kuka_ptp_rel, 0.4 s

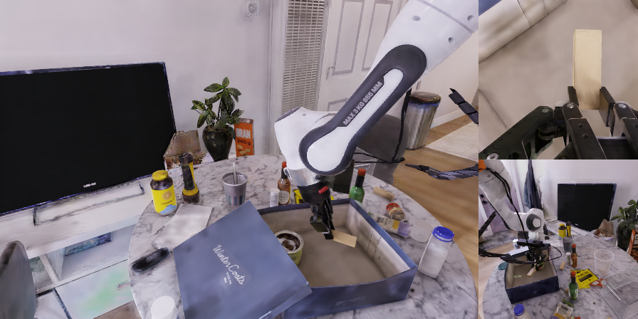R joints 6 31 5 -117 -9 126 -1, 472 77 101, -37 -15 -91, -32 95 -3, 25. Camera 265 607 583, 65 -62 -44, -70 -72 -2

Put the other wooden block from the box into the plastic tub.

PTP_REL {A1 0.18, A2 -0.09, A3 -0.08, A4 -0.13, A5 -0.05, A6 0.19, A7 0.12}
GRIP(0.1)
